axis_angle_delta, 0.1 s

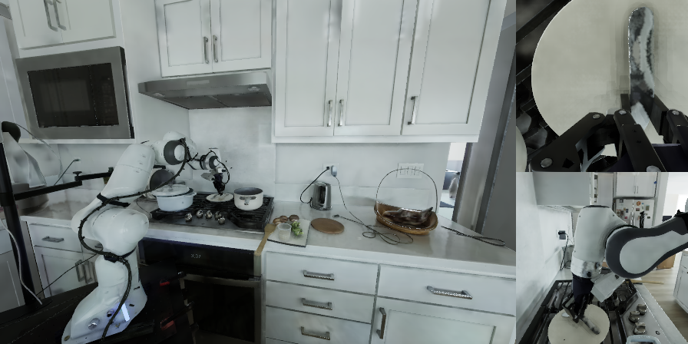R 571 492 107, 14 9 -99, -19 98 6, 21. Camera 113 -724 486, 54 82 -17, 83 -55 0

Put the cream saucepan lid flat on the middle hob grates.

position: -0.2 0.3 -1.5; rotation: 0.64 -0.76 -0.07 0.8; gripper: 0.0
